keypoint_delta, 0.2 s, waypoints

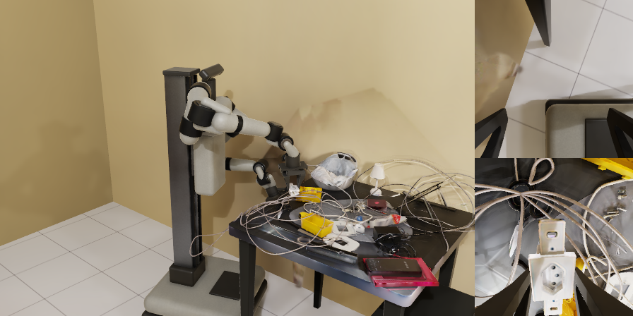R 216 732 1680, 6 100 0, 99 -6 14, 36. L 213 1028 2067, 41 90 -15, -34 0 -94, 89. Base. Camera 844, 0 34 94, 100 0 0

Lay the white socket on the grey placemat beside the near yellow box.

R495510489510500505489502495 L500500500501500504498500496 B500500500
